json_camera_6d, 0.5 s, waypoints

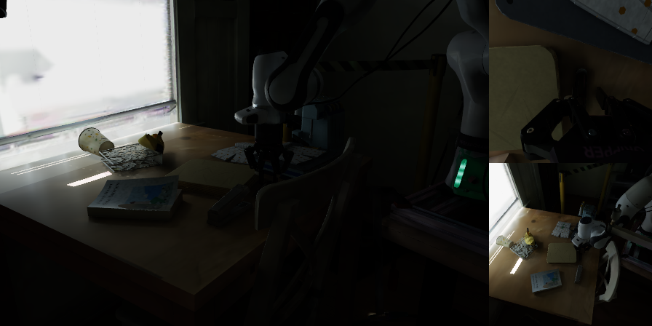R 66 50 1170, 1 95 31, 91 12 -40, 38. Camera 449, 0 -95 -33
{"arm": {"position": [0.066, 0.050, 1.170], "rotation": [0.422, -0.286, 0.860, 0.906, 0.124, -0.404], "gripper": 0.038}}

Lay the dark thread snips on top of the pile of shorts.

{"arm": {"position": [0.060, 0.055, 1.176], "rotation": [0.424, -0.294, 0.857, 0.906, 0.136, -0.402], "gripper": 0.038}}
